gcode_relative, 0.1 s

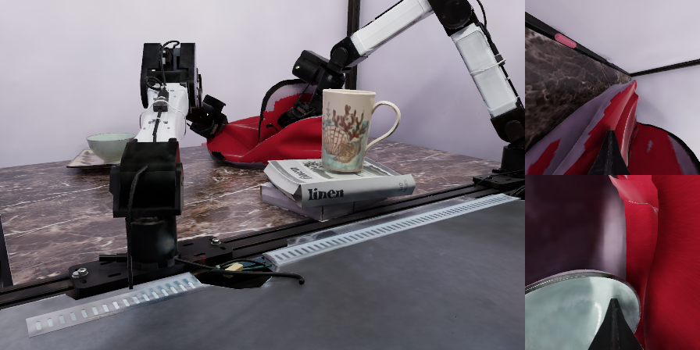R 428 -141 47, 39 22 -90, 90 11 42, 0. L 596 -1 82, 44 -82 -37, -11 -46 88, 0. Camera -552 563 269, 83 -49 -25, -51 -86 -1

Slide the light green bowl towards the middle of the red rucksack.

T1 G91 G1 X0.1 Y0.3 Z0.2
